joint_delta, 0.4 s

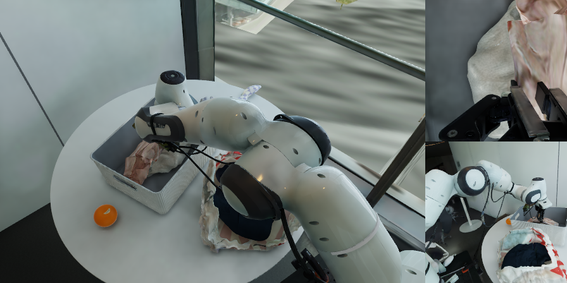R joints 16 50 -12 -77 20 138 58, 787 113 103, 20 11 -97, 87 45 23, 25. Camera 60 336 969, 56 -33 -76, -51 -86 0

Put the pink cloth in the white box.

R490519516492509548481475
